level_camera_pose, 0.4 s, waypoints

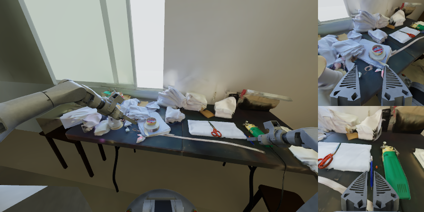R 634 572 606, -1 70 71, 100 1 0, 20. L -193 452 661, 44 74 50, 75 0 -66, 97. Base. Camera 592, 0 46 89, 100 0 0
R659643402499570571600501500020 L452613415544574550575500434097 B500500500

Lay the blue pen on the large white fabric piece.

R659643401500571571600500500009 L452613415544574550575500434098
